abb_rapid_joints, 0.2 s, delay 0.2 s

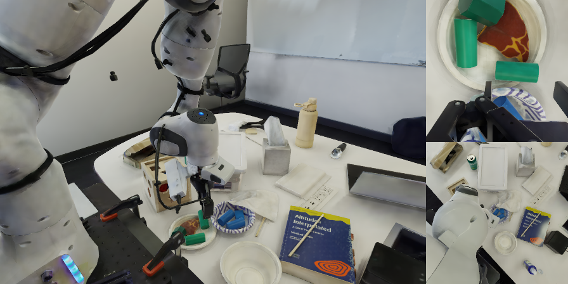R joints -29 41 33 -146 58 195 -33, 396 12 81, 10 15 -98, 49 85 18, 72. Camera -21 -459 622, 63 64 -44, 70 -71 -2
MoveAbsJ [-29.2,41.0,33.2,-146.0,58.1,195.3,-32.5], vmax, fine, tool0;
g_MoveTo 71.8;

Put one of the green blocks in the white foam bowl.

MoveAbsJ [-29.1,41.4,33.0,-146.4,56.3,195.5,-28.7], vmax, fine, tool0;
g_MoveTo 71.4;
